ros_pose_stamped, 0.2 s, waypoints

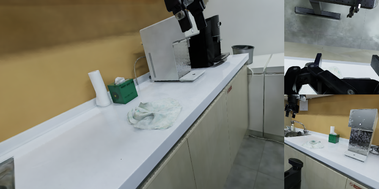R 355 109 282, -22 3 -98, -10 99 5, 83. Camera 191 450 281, 73 -60 -32, -68 -69 -26
pose: {position: {x: 0.3550, y: 0.1093, z: 0.2817}, orientation: {x: 0.051, y: -0.993, z: -0.020, w: 0.107}}
gripper: {position: 0.0832}

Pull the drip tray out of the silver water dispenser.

pose: {position: {x: 0.3798, y: 0.0295, z: 0.2637}, orientation: {x: 0.097, y: -0.994, z: -0.021, w: 0.044}}
